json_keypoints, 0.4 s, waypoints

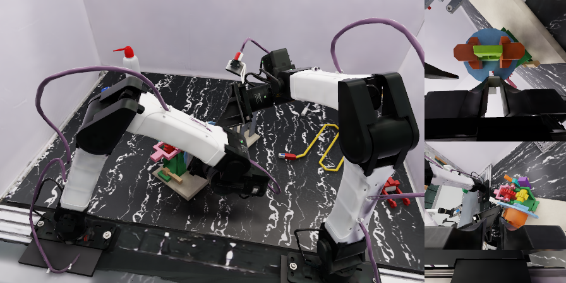R 249 -5 199, -22 93 -29, 79 -1 -62, 33. L 213 46 132, 82 33 -48, -58 36 -73, 25. Camera -351 -97 716, 71 13 -69, 18 -98 0
{"right": {"points": [274.9, -116.4, 233.7, 228.0, -4.4, 215.2, 269.7, -4.8, 182.6]}, "left": {"points": [115.5, 6.7, 189.5, 200.4, 54.5, 115.9, 226.2, 38.2, 148.7]}}

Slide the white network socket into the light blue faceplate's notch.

{"right": {"points": [274.7, -116.5, 234.4, 228.2, -4.3, 215.2, 270.4, -5.2, 182.4]}, "left": {"points": [123.0, 1.4, 179.8, 215.9, 43.5, 115.8, 227.2, 36.2, 130.6]}}
